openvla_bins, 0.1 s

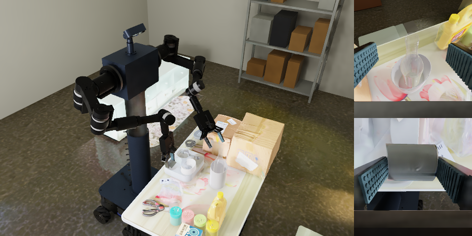R -42 275 1906, 11 86 51, -49 49 -72, 59. L 229 152 1771, 44 88 -18, -83 32 -46, 83. Camera 1400, 0 -83 -56

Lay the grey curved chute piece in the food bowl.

129 128 131 128 128 128 164 128 128 128 128 128 128 255
